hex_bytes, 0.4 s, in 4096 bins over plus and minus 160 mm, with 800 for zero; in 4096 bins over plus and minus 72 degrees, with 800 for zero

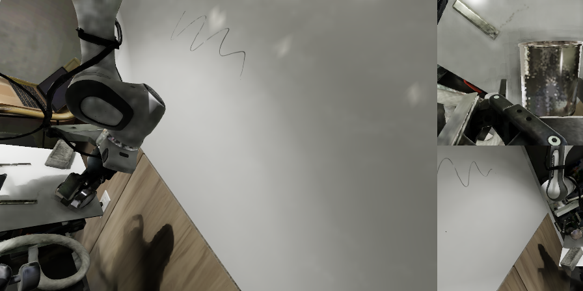R -172 425 410, -16 99 -5, 15 8 99, 77. Camera 509, 16 25 96, 84 -54 0

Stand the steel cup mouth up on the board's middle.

8218028728045F07FD206
